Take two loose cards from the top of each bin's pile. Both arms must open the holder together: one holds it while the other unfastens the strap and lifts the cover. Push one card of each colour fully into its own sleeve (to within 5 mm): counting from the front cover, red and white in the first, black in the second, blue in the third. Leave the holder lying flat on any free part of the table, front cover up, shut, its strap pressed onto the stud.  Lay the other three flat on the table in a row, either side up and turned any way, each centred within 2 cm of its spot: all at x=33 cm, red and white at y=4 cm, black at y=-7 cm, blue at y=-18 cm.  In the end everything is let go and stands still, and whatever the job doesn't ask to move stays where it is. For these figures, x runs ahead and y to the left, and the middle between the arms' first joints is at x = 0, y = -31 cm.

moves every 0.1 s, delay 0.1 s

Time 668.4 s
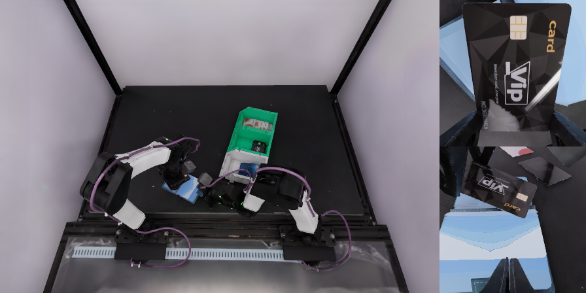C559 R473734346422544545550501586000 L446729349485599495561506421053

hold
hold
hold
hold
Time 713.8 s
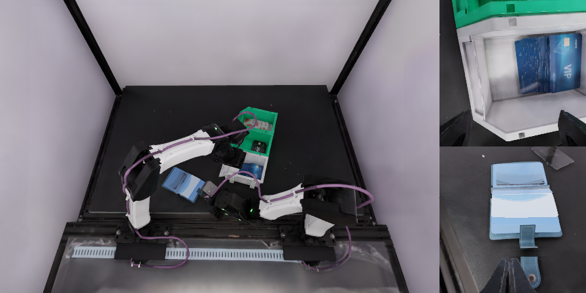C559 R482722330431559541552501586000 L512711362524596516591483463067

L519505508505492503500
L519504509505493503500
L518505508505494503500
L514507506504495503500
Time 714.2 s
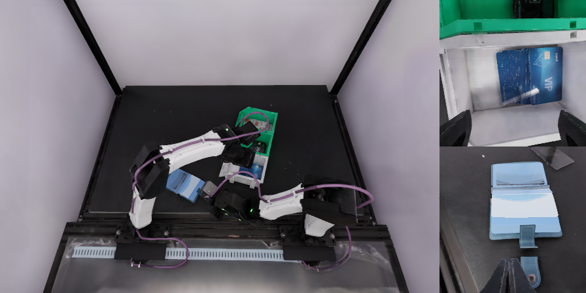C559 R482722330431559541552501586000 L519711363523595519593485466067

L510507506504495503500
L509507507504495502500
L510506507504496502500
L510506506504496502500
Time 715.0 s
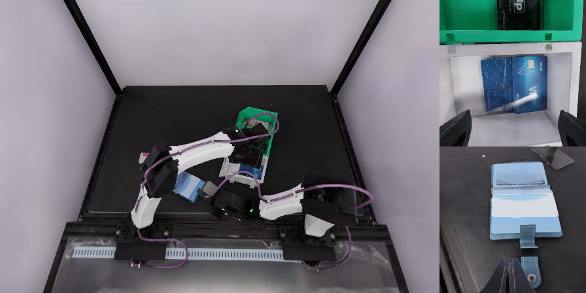C559 R482722330430559541552501586000 L524711363521595522594486468067

L501507506503497502500
L501507506503497502500
L502507506503497502500
L502506505503498502500
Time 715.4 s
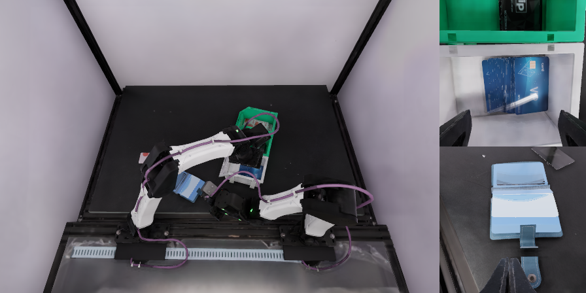C559 R482722330430559541551501586000 L523711363520595523594488469067

L503504504
L502500503
L502498503
L502497502
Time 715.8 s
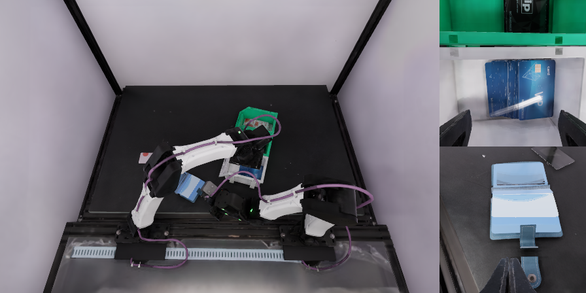C559 R482722330430559541551501586000 L524713364517595524595490470067

L502498501
L502498501
L501498501
hold
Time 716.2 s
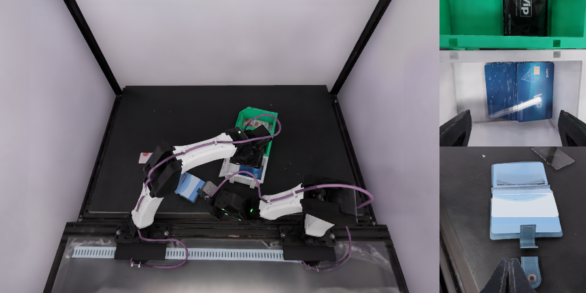C559 R482722330430559541551501586000 L524713364518595525595490470067

hold
hold
L497514501499500500512
L495525502498499501512
L494530501497499501509
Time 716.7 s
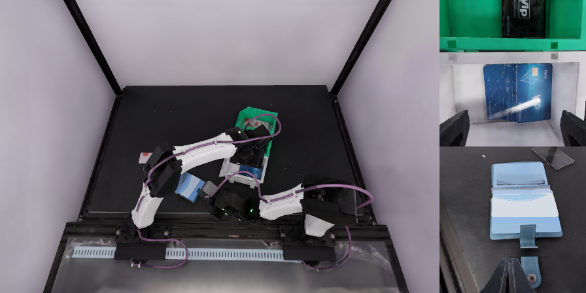C559 R482722330430559541551501586000 L525713365520595526595489470078

L491535499496499503507
L491535500496499503506
L491534500496499503500
L491532500496499503500
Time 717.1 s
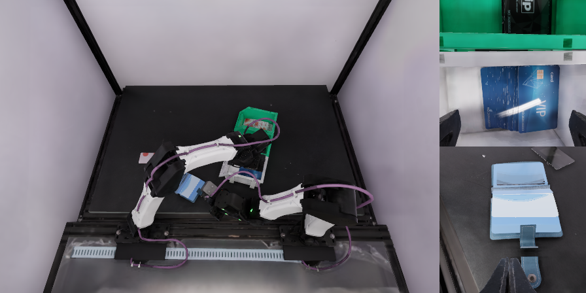C559 R482722330430559541551501586000 L524720364518595525595490470084

L491526501496499502500
L491523500497499502500
L491522500497499502500
L491523499497499502500
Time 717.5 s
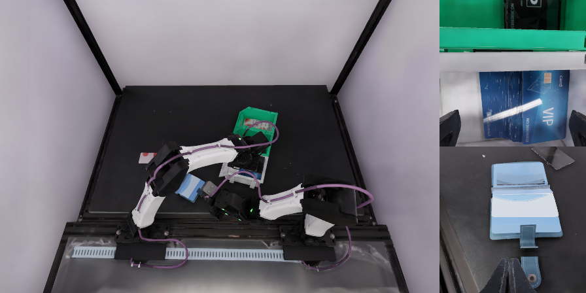C559 R482722330430559541551501586000 L524724365518595525595489470084

L491523499496500502500
L490524499496500503500
L490522498496500503500
L490519498497500503500
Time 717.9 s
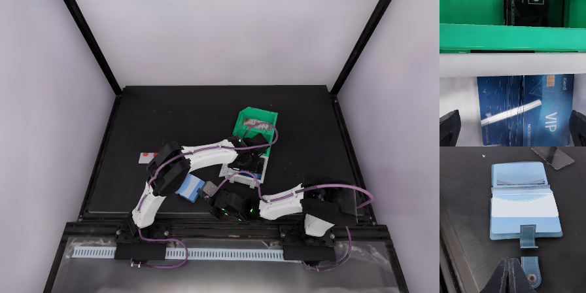C559 R482722330430559541551501586000 L525726365519595525595489471084

L490517498497500503500
L490515498497500503500
L490514498497500503500
L489514498496500503500
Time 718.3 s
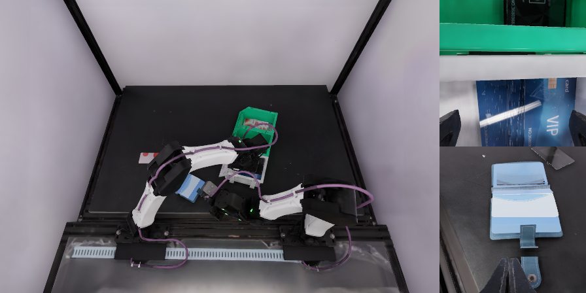C559 R482722330430559541551501586000 L524727365519595525595489471084

L490513498496500503500
L493509499497500502500
L497505498
L499501497
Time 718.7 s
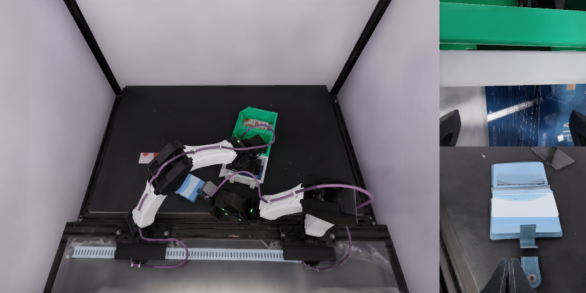C559 R482722330430559541551501586000 L522731365516596522596490472084

L500499498
hold
hold
hold
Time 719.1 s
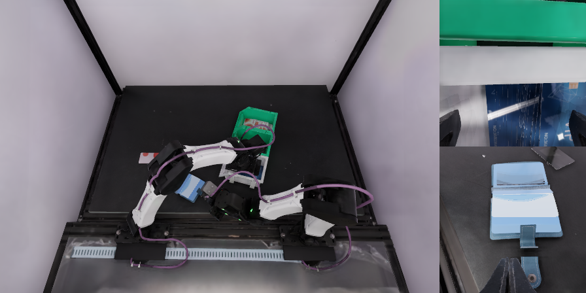C559 R482722330430559541551501586000 L522731365517596522595490471084

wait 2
L500501499
L499503499
L499504499
L500505499
L502503500
L503501501
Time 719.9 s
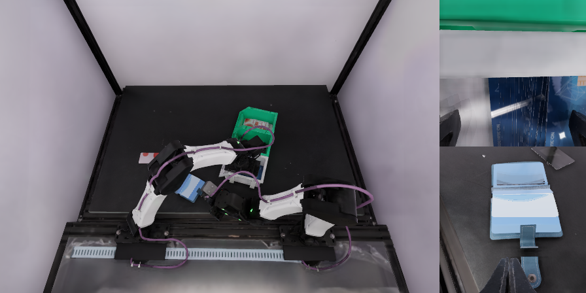C559 R482722330430559541551501586000 L521732364515597521595491471084

L503501501
L504500501
L504500501
L504500501
L504500501
L502500501
hold
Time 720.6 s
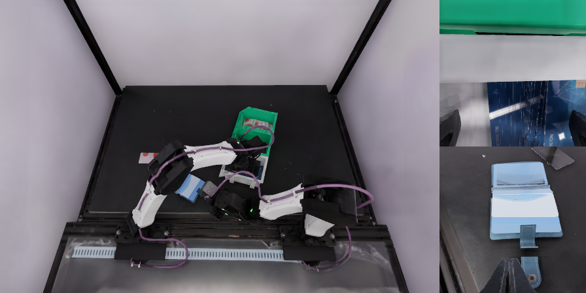C559 R482722330430559541551501586000 L521732365516596522595490471084

hold
hold
hold
L500501500
L500502500
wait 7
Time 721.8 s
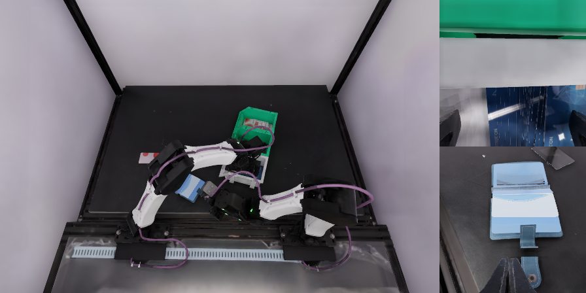C559 R482722330430559541551501586000 L522732365517596522595490471084

L500500500
hold
hold
hold
hold
L499501500
L499502500
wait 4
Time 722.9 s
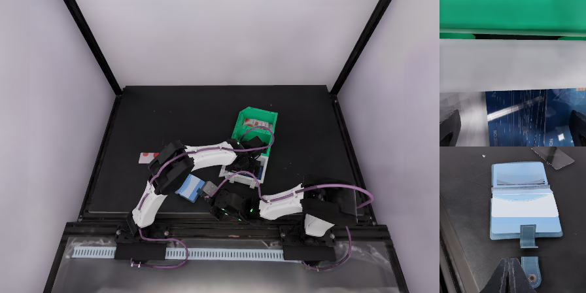C559 R482722330430559541551501586000 L522733365517596522595490471084

hold
L499502499
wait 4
L499501500500500501495
L499501500500500501495
L499500500500500501491
L498500499500500501494
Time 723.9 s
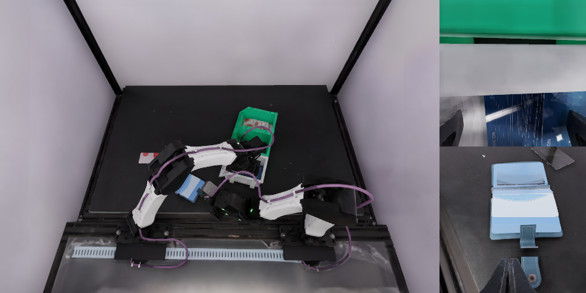C559 R482722330430559541551501586000 L522733365518596522595489471078

L497501499
L497501499
L497501499
L497501499
L497500499
L497500499
L497501499
L497500499
L498500500
hold
hold
hold
L498500500
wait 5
L498500500500500501493
L499500500500500501494
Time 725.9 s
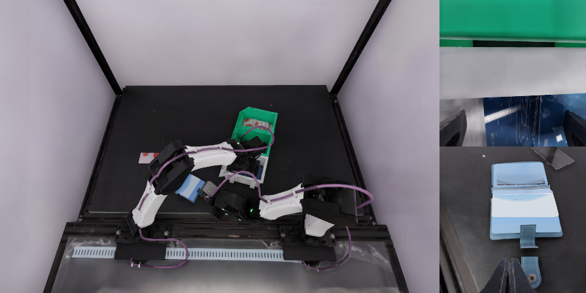C559 R482722330430559541551501586000 L522733365518596523595489471073

L498499500500500501490
L498499499499500501494
L498499499499500501495
L498500499
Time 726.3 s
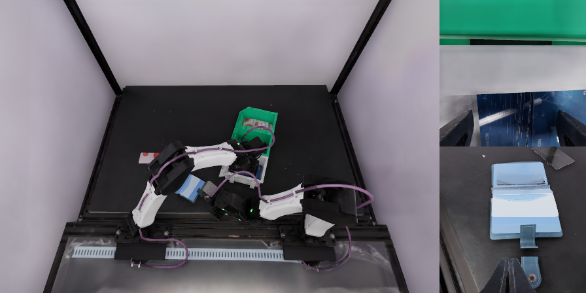C559 R482722330430559541551501586000 L523733365518596523595489471064

L498500499
L498500499
L498500499
L498500499
L498500499
L498500499
L498499499499500501494
L498499499499500501494
L498499499499500501491
L497499499499500501494
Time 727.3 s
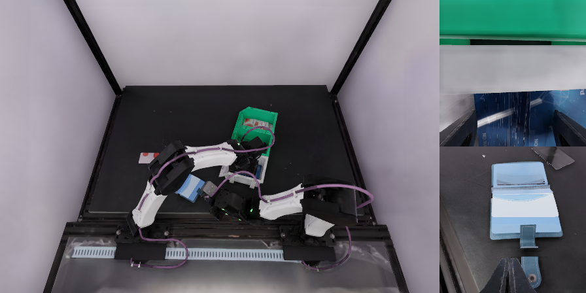C559 R482722330430559541551501586000 L523732365518596523595489471056

L498499499
L497499499
L497499499
L497499499
L497499499
L497499499
L497499499
L497499499
L497499499499500501493
L497498499499500501493
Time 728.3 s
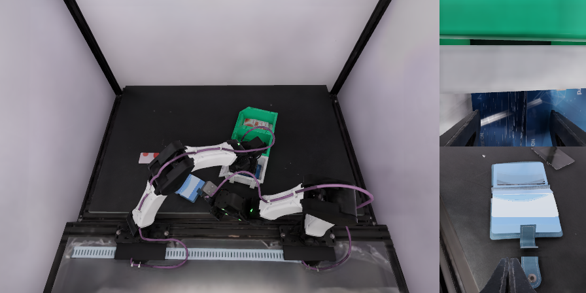C559 R482722330430559541551501586000 L523732365518595523595489471051

L498498499499500501490
L498498499499500501494
L498498499
L498498499
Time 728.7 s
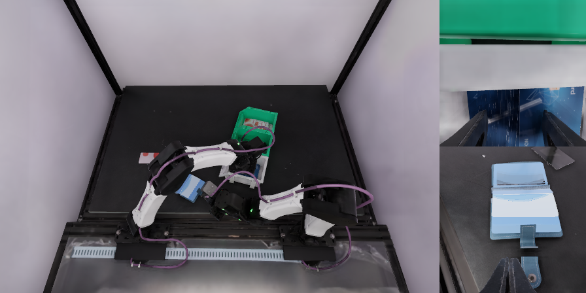C559 R482722330430559541551501586000 L523732365518595524595489471042

L498499499
L498499499
L498499499
L498499499
L498499499
L498499499
L498498499
L498498499
L498498499
L498498499
L498498499
L498498499
L498498499
L498498499
L498498499
L498498499
L498497499
L498497499
L498497499
L498497499
L498497499
L498497499
L498497499
L498497499
L498497499
L498497499
L498497499
L498496499
L499496499
L498496499
L499496499
L499496499
L499496499
L499496499
L499496499
L499496499
L499496499
L499495499
L499496499
L500496499
L500496499
L500496499
L500496499
L500496499
L500496499
L500496499
L500495499
L500495499
L500495499
L500495499
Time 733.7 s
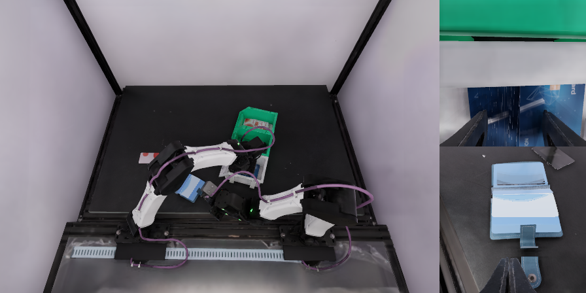C559 R482722330430559541551501586000 L522732365517596524595490471041

L500495499
L500495499
L500495499
L500495499
L501495499
L501495499
L501495499
L501495499
L502495500499500499492
L503495500499500499492
L504495500500500498495
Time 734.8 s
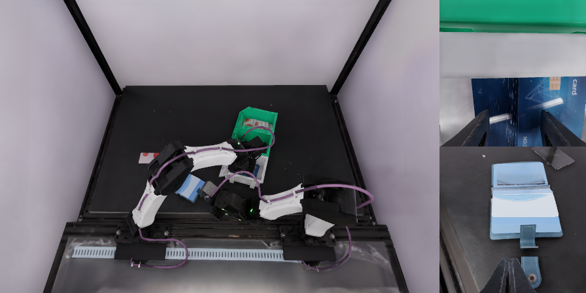C559 R482722330430559541551501586000 L521732364515596522595492471034

L505496502
L507496503501500496500
L507496503501500496500
L507496503501500496500
L507496503501500496500
L506496502500500497500
L505496502
L505496502
L505497502
L505497502
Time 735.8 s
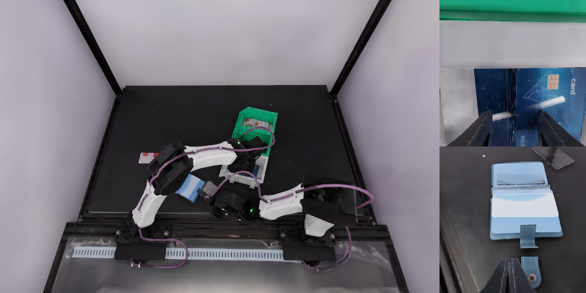C559 R482722330430559541551501586000 L521732364514597522595492471034

L504497503
L503497503
L502497503
L502497503
